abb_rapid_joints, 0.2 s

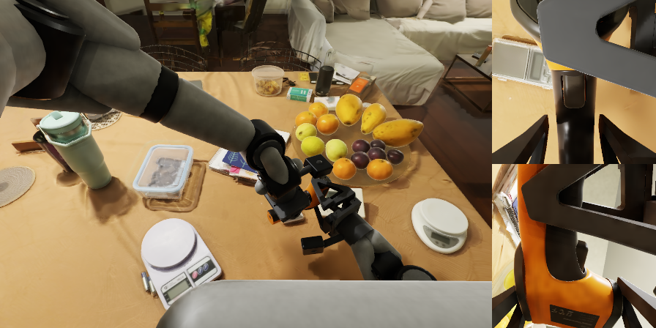R joints 50 18 9 -146 -95 -34 4, 407 -98 152, 86 51 0, -11 19 97, 72. L joints -87 22 -105 -103 92 29 13, 380 -37 127, 18 -32 -93, -89 -45 -2, 43. Torso joints 607. Base. Camera 63 59 591, 70 1 -71, 1 -100 0
T_ROB_R: MoveAbsJ [49.7,17.8,8.8,-146.3,-95.0,-34.1,3.9], vmax, fine, tool0;
T_ROB_R: g_MoveTo 72.3;
T_ROB_L: MoveAbsJ [-86.8,21.9,-104.9,-103.1,91.6,28.6,13.0], vmax, fine, tool0;
T_ROB_L: g_MoveTo 42.8;
Set_torso [606.8];
Set_base [0.0,0.0,0.0];

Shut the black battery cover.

T_ROB_R: g_MoveTo 31.7;
T_ROB_L: MoveAbsJ [-90.7,24.4,-103.6,-106.3,93.9,30.3,12.9], vmax, fine, tool0;
T_ROB_L: g_MoveTo 43.8;
